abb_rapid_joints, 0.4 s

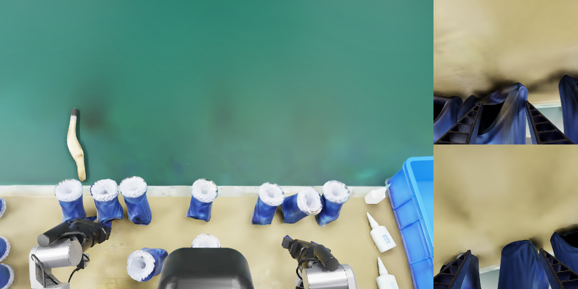R joints 22 -28 -12 -139 -31 75 112, 285 -330 50, 47 3 -88, 21 97 14, 83. L joints 6 22 20 -119 42 77 -67, 362 331 32, 52 -16 -84, 28 96 -1, 54. Camera 17 -31 1277, 45 -2 -89, -1 -100 2
T_ROB_R: MoveAbsJ [21.7,-27.5,-12.1,-139.2,-31.2,75.4,111.5], vmax, fine, tool0;
T_ROB_R: g_MoveTo 83.0;
T_ROB_L: MoveAbsJ [5.9,21.9,19.9,-118.6,42.1,76.6,-67.4], vmax, fine, tool0;
T_ROB_L: g_MoveTo 54.1;

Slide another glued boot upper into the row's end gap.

T_ROB_L: MoveAbsJ [5.8,22.7,18.9,-118.6,42.1,75.9,-68.6], vmax, fine, tool0;
T_ROB_L: g_MoveTo 52.6;
